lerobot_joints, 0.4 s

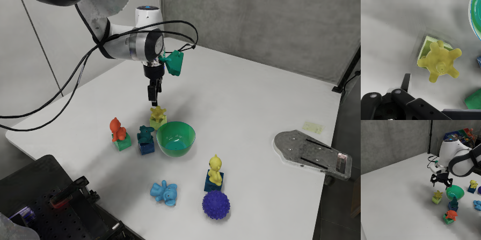R joints 1 40 18 -106 -20 144 -96, 611 195 159, 2 0 -100, -79 -61 -1, 87. Camera 146 -377 718, 53 51 -68, 69 -72 1
{"j1.pos": 0.9, "j2.pos": 40.3, "j3.pos": 17.6, "j4.pos": -105.9, "j5.pos": -20.1, "j6.pos": 144.2, "j7.pos": -96.4, "grip.pos": 100}

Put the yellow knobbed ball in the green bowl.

{"j1.pos": 1.2, "j2.pos": 42.9, "j3.pos": 17.5, "j4.pos": -103.4, "j5.pos": -19.6, "j6.pos": 143.1, "j7.pos": -96.8, "grip.pos": 100}
